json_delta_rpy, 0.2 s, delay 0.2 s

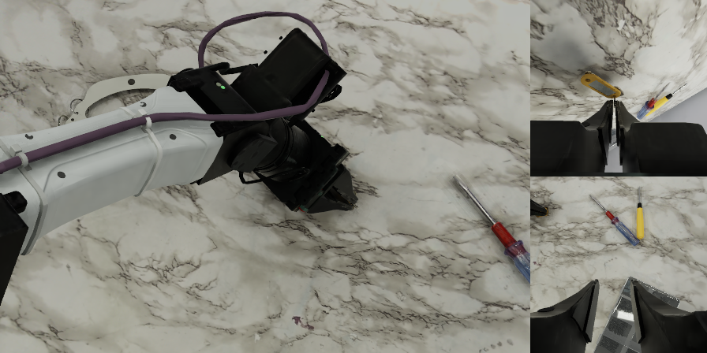R 289 -220 208, 79 19 -58, 22 -97 -1, 36. L 424 19 37, 30 -37 -88, 82 -38 44, 2. Camera 134 -4 755, 36 14 -92, 37 -93 0

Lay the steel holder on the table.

{"right": {"grip": 0.45}, "left": {"position": {"x": -0.4, "y": -1.3, "z": -1.5}, "rotation": {"roll": -0.1, "pitch": -0.1, "yaw": -0.2}, "grip": 0.00}}
